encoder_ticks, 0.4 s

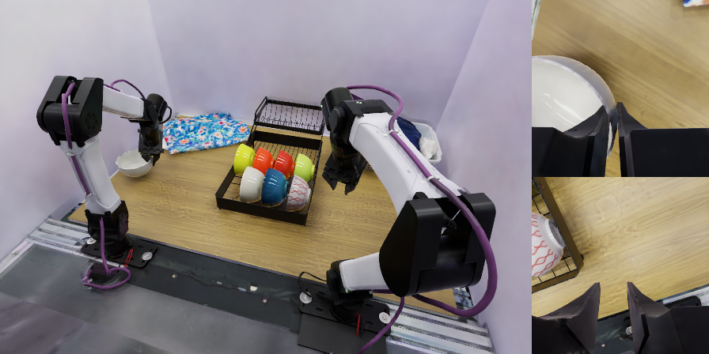R joints 24 62 66 -69 21 38, 211 -253 194, 50 -16 -85, -32 -95 -1, 29. L joints 8 97 61 -32 -20 -15, 333 404 51, 31 40 -86, 48 -85 -22, 8. Camera -330 -207 652, 74 20 -65, 27 -96 0
2323,2754,2795,1267,2292,2484,29,2140,3152,2743,1689,1817,1881,8

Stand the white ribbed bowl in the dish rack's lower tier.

2323,2754,2795,1267,2292,2484,30,2144,3068,2854,1520,1907,1861,0
